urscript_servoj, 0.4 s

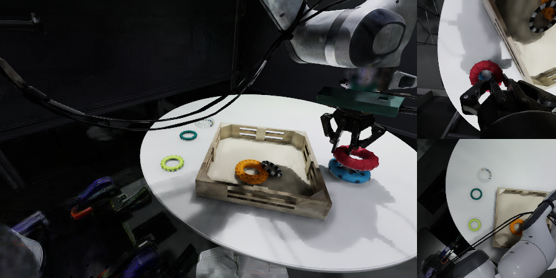R joints -15 53 -4 -73 -2 125 -16, 717 -241 64, -1 -5 -100, -2 100 -5, 28. Camera 169 -328 361, 57 64 -52, 75 -66 0
servoj([-0.2623, 0.9279, -0.0719, -1.2703, -0.0281, 2.1865, -0.2854])
rq_move(172)

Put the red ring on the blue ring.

servoj([-0.2924, 0.9755, -0.0425, -1.1971, 0.0036, 2.1462, -0.3323])
rq_move(255)
